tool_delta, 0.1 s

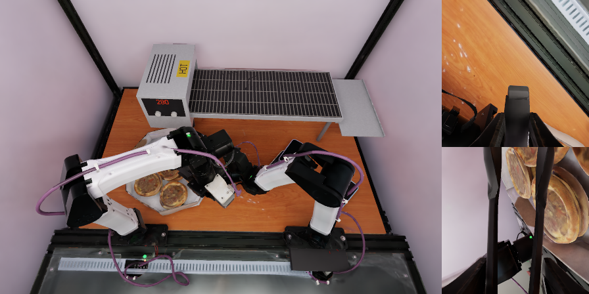R -107 744 309, -95 31 -7, 31 90 -29, 39. L -28 673 240, 25 94 -23, -68 0 -73, 17. Camera 851, -1 85 52, 100 2 0

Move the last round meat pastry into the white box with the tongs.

R485504482502501499501 L526500504500503500495
